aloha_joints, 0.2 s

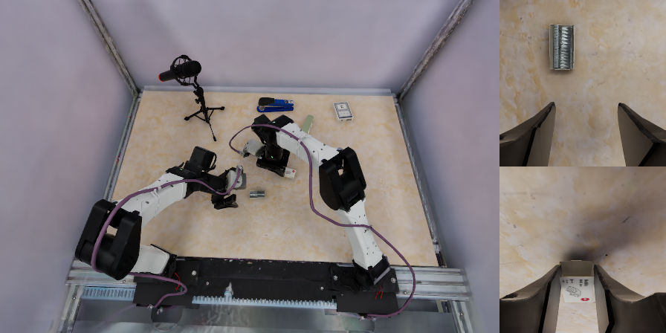R joints 38 136 116 -69 2 -37, 363 -58 22, 0 0 -100, 96 -28 0, 31. L joints -22 83 43 -23 46 54, 238 100 70, 2 -78 -62, -100 -3 0, 58. Camera -88 31 913, 46 3 -89, 4 -100 -1
[-0.387, 1.442, 0.756, -0.394, 0.797, 0.944, 0.65, 0.655, 2.381, 2.029, -1.210, 0.028, -0.641, 0.35]

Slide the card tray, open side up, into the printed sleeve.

[-0.387, 1.442, 0.756, -0.394, 0.797, 0.943, 0.66, 0.641, 2.391, 2.081, -1.256, 0.023, -0.451, 0.30]
